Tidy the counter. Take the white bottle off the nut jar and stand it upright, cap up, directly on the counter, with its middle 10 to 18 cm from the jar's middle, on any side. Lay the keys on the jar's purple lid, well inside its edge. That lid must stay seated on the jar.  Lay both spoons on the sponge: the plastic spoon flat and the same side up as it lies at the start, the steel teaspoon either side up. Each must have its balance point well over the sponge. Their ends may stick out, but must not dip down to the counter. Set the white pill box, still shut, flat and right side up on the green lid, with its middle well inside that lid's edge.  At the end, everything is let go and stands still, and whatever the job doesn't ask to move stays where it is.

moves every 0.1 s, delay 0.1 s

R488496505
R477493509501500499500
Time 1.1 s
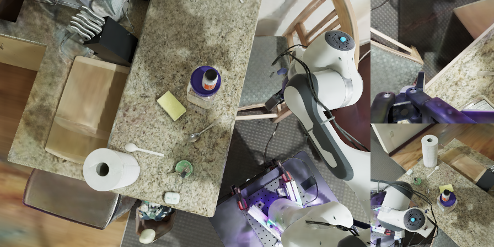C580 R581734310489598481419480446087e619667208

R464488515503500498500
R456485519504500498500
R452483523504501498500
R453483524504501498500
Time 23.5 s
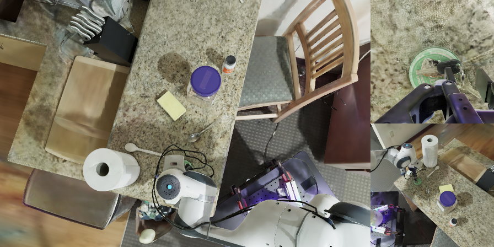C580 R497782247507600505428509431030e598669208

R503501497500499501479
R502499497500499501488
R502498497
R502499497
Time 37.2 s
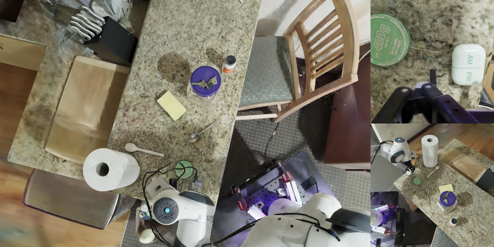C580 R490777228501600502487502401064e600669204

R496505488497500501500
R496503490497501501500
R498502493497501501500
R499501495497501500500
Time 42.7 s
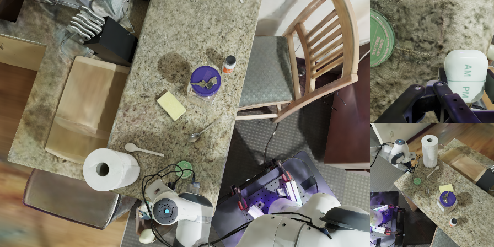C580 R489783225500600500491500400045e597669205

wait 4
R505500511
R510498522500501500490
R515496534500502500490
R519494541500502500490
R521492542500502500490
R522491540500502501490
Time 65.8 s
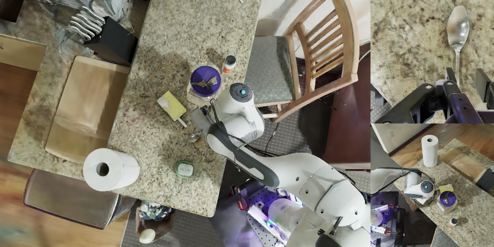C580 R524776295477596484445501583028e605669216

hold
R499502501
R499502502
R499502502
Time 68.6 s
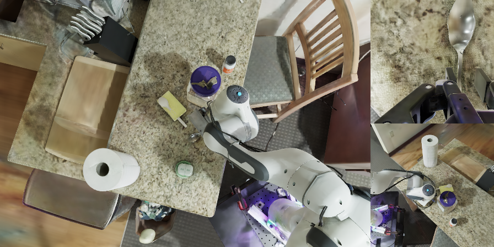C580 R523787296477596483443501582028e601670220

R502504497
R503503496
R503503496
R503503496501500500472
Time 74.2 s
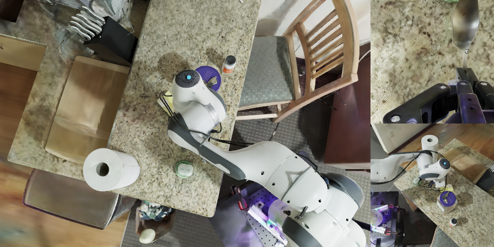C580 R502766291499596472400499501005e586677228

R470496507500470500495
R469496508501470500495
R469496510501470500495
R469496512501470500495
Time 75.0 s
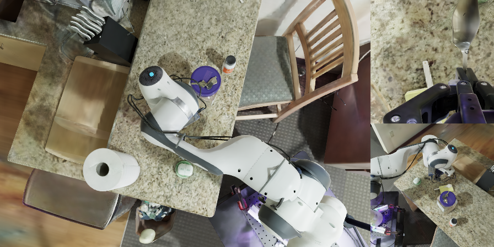C580 R491760295515596476415500447005e573687236

R485505542500484500495
R492510548500490501495
R497513552500494501495
R500519550500495501495
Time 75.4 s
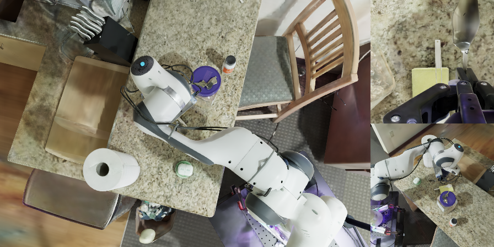C580 R490760305519596478423500436005e568696243

R500524547501496501495
R495521533501496501495
R492526524501496501495
R491527517502496501495
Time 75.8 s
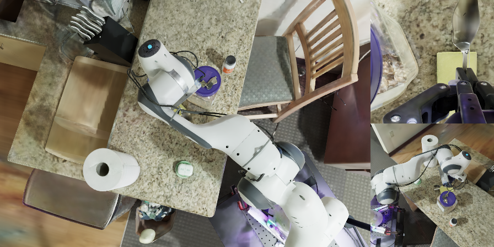C580 R494764317519596477424500435005e565705250

R491527514502497501495
R491522512502497501495
R490521510502497502495
R489520508503497502495
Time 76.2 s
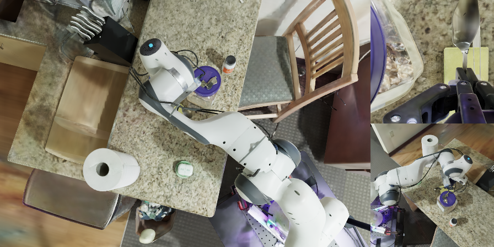C580 R495770320520595476424500435005e564709253

R488520507503497503495
R489519505503497502495
R491519503502496502495
R491518502502496502495
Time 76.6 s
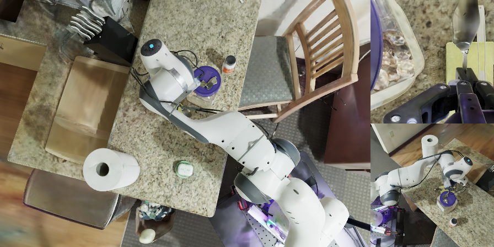C580 R494774322519595477424500435005e564710253

R492518502502497501495
R492517502502497501495
R492514501502497501495
R491512502502497502495
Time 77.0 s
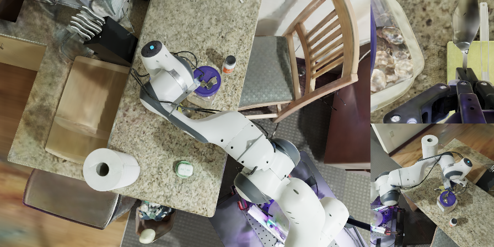C580 R494777322519595477424499435005e564710253

R491510502502497502495
R491509502502497502495
R492509501502497502495
R492509501502497502495
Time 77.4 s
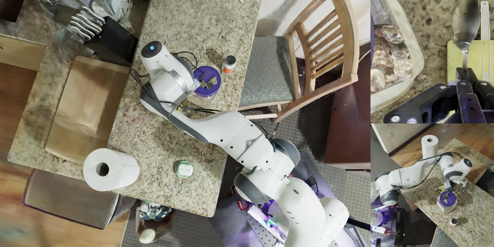C580 R494777322519595477424499435005e564710253

R493507500502497501495
R495504499
R497501499
hold
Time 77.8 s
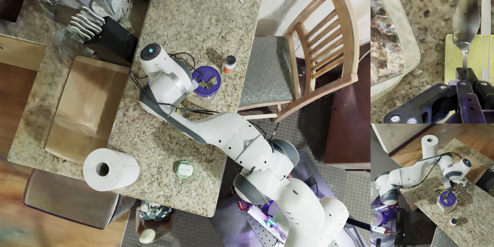C580 R492780322518596479426499433005e564710253

R501498500
R502498501
R502498500
R501498500
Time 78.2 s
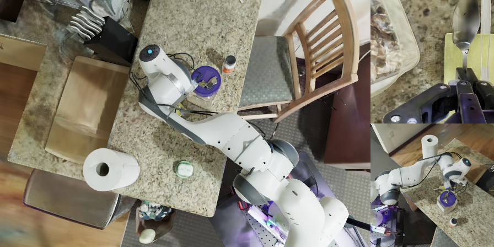C580 R492780322519596479426500433005e563710252

hold
hold
hold
hold
hold
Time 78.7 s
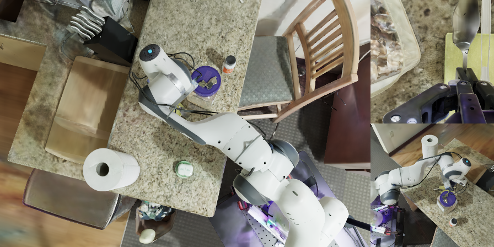C580 R492779323518596480426500433005e563710252

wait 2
R502505498499502500495
R502510498
R502512498
R500512499
R499508499
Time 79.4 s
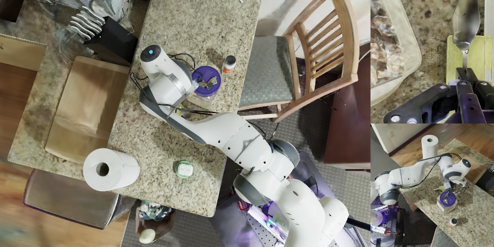C580 R493782322519596479426500433005e564710252

R498504499
R497502499
R497500499
R497500499501502501514
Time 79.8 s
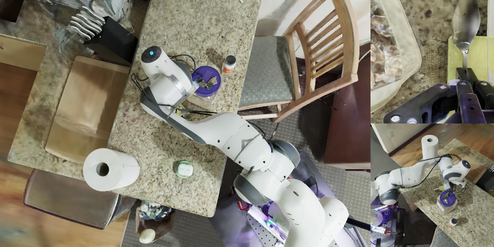C580 R493783322519596479426500433005e564709252

R497500499500502501513
R498501499500502500513
R498501498
R498501498
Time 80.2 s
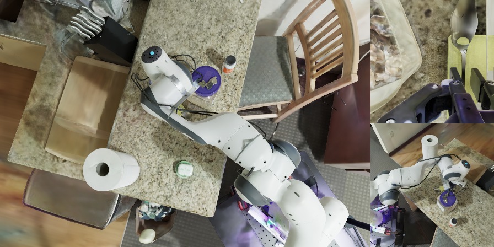C580 R493783322519596479425500434018e564709252

R498501499
R498501499
hold
hold
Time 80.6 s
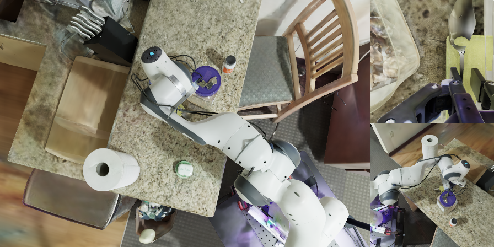C580 R493783322518596479425500434018e564709252

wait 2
R499494501
R499486501
R500471501
R500457500
R500444501500500500521
R500438502500500500521
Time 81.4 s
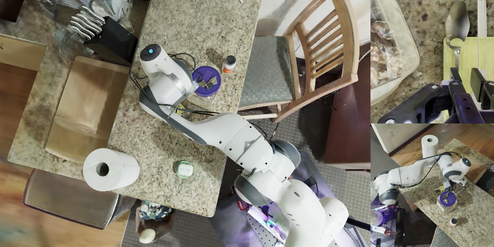C580 R492776321518596479425500434019e564709252

R500453503500500500519
R499462505500500500521
R499470505502500502512
R499482505502500502510
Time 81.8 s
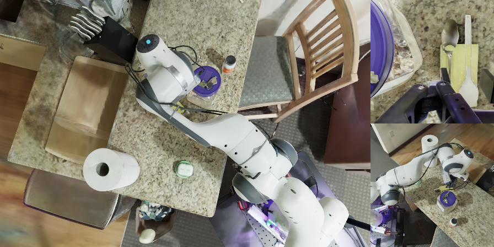C580 R493759321518596479425500434043e563712253

R499491505
R499497504
R500501503
R501502502
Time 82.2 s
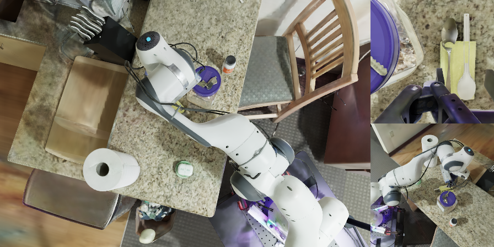C580 R492756321517597481425500434050e562715255

R501502502
R500500502
R499498502
R499495501
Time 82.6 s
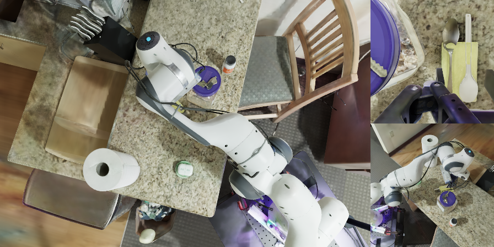C580 R493757322518596480425500434050e562718256

R499495500
R499496500
Re500501500
hold
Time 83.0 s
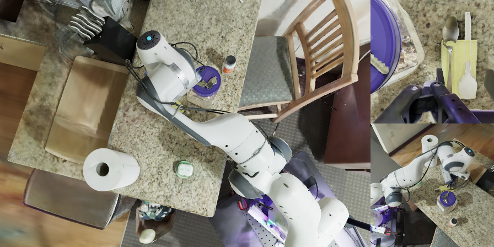C580 R493756322516597481425500434050e561719256

hold
hold
hold
hold
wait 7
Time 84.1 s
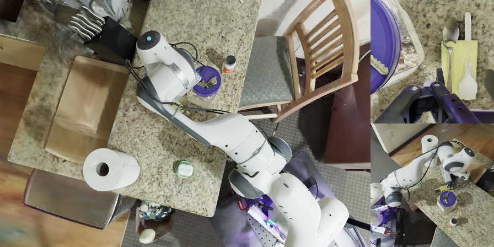C580 R493757322517597480425500434050e561719256

hold
hold
hold
hold
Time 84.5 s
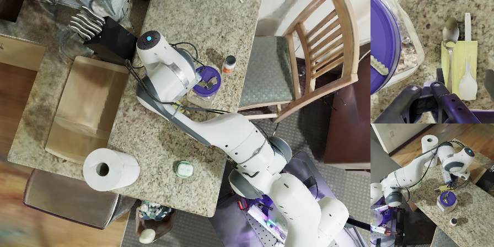C580 R493756322517597480425500434050e561718256

done
